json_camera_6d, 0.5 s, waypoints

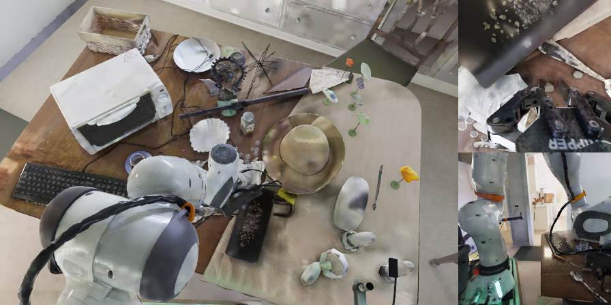R -19 165 1064, -1 48 88, -83 48 -27, 32. Camera 1038, 0 -46 -89
{"arm": {"position": [-0.019, 0.165, 1.064], "rotation": [0.554, 0.736, -0.390, -0.833, 0.481, -0.274], "gripper": 0.032}}

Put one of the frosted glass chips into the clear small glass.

{"arm": {"position": [-0.019, 0.164, 1.074], "rotation": [0.554, 0.740, -0.381, -0.833, 0.493, -0.253], "gripper": 0.031}}
